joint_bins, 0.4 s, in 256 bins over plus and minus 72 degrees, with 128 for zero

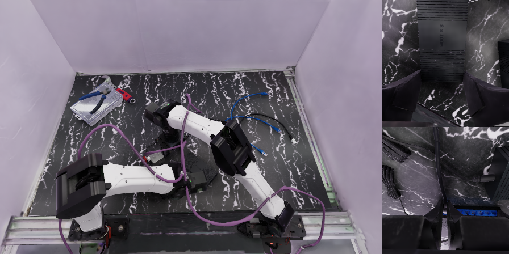R joints 50 139 123 -75 0 99, 277 79 25, -2 -3 -100, -76 -65 3, 5. L joints -73 101 62 -64 -34 -111, 140 76 28, 48 34 -81, 57 -82 -1, 65. Camera -117 -14 843, 53 -1 -84, -2 -100 0

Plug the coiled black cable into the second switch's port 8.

126 123 117 135 120 134 0 128 128 128 128 128 129 118
